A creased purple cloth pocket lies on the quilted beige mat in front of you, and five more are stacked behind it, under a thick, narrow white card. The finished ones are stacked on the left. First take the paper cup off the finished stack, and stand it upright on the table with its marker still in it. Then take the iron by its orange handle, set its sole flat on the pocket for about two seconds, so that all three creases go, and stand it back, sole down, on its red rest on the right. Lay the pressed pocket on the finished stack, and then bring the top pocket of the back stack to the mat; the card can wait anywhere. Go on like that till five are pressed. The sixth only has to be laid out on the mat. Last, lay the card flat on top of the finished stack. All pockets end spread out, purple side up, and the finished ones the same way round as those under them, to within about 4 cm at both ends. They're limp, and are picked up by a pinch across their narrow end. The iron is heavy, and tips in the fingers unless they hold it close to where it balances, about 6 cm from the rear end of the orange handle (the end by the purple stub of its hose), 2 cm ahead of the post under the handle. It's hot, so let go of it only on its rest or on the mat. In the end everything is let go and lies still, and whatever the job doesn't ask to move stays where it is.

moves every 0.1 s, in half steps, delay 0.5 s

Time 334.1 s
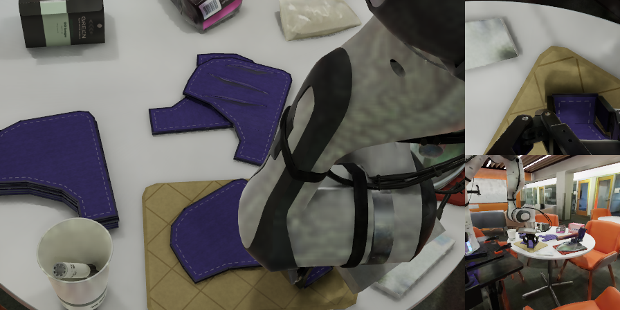C553 R543712367500600500420500441049e546547317

R456360538499512502490
R440378549499512502490
R427392558501514503490
R419422557500512504490
R418446554500512504490
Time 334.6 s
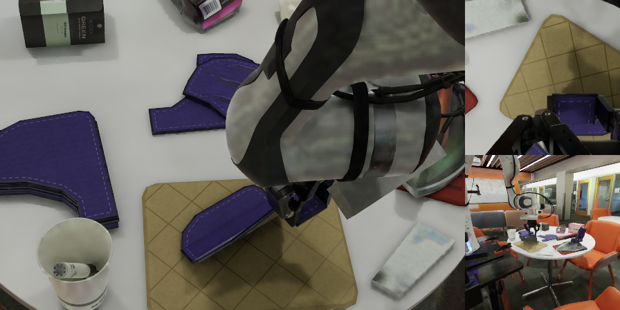C553 R537687376501600501419501442049e544534304

R426466547498510504490
R428482548498510504490
R426492551498510504490
R428496552498510504490
R425496555498510504490
